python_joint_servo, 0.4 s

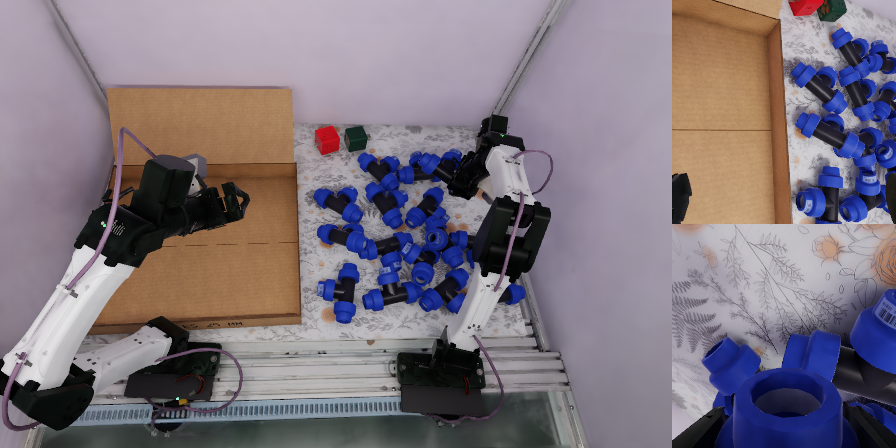R joints -10 118 103 -58 -7 108, 463 -365 123, 29 7 -95, -86 46 -23, 55. L joints -26 55 73 -61 1 -40, 233 186 312, 64 -35 -68, 5 -87 49, 93. Camera -182 3 989, 50 -5 -87, 3 -100 7
right.servo_j([-0.166, 2.068, 1.803, -1.019, -0.125, 1.885])
right.gripper.move(0.055)
left.servo_j([-0.460, 0.961, 1.274, -1.058, 0.022, -0.697])
left.gripper.move(0.093)

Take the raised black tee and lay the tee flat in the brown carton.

right.servo_j([-0.081, 1.928, 1.695, -0.776, -0.313, 1.873])
right.gripper.move(0.040)
left.servo_j([-0.436, 0.973, 1.179, -0.833, 0.178, -0.830])
